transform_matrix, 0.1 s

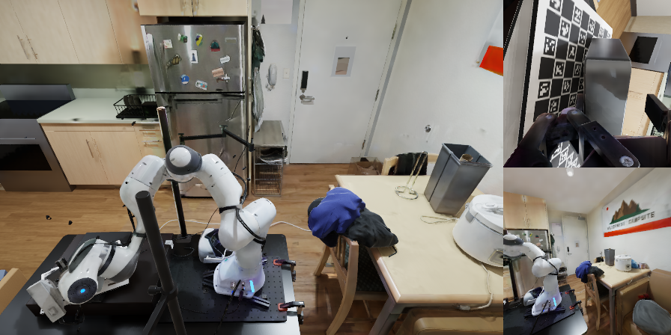R -61 685 171, 56 64 -53, 32 42 85, 68. Camera -669 11 1017, 84 -3 -54, -3 -100 0
matrix: -0.764 0.323 0.558 -0.061 0.644 0.421 0.638 0.685 -0.029 0.848 -0.530 0.171; gripper: 0.068

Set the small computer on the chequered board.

matrix: -0.752 0.334 0.568 -0.069 0.658 0.433 0.616 0.664 -0.040 0.837 -0.546 0.158; gripper: 0.067
